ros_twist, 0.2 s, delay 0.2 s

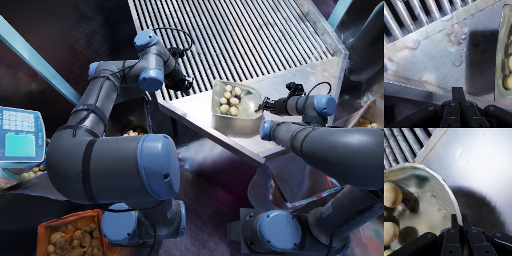R 512 -271 70, 39 47 -79, -22 -79 -57, 7. L 518 64 160, -4 -42 -91, -8 -90 42, 1. Camera -17 18 1014, 40 2 -92, 4 -100 0

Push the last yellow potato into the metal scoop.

right_twist: {linear: {x: 0.002, y: -0.003, z: -0.009}, angular: {x: 0.16, y: -0.01, z: 0.00}}
right_gripper: {position: 0.000}
left_twist: {linear: {x: 0.000, y: 0.000, z: 0.000}, angular: {x: 0.00, y: 0.00, z: 0.00}}
left_gripper: {position: 0.000}
